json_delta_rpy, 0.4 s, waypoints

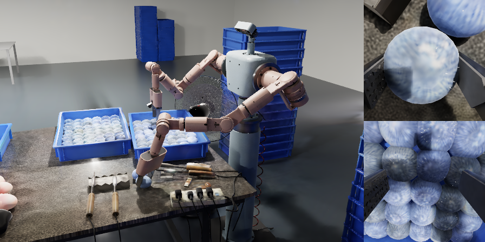R 428 -415 127, 1 1 -100, -1 -100 -1, 82. L 672 211 32, 23 -30 -93, -84 -54 -3, 63. Camera 986 1615 864, -32 -88 -34, -94 34 0

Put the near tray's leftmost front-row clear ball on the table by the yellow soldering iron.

{"right": {"position": {"x": 0.1, "y": -0.2, "z": 0.0}, "rotation": {"roll": 0.0, "pitch": 0.0, "yaw": 0.1}}, "left": {"position": {"x": 1.2, "y": 0.3, "z": -1.8}, "rotation": {"roll": 0.1, "pitch": 0.1, "yaw": -0.5}, "grip": 0.94}}
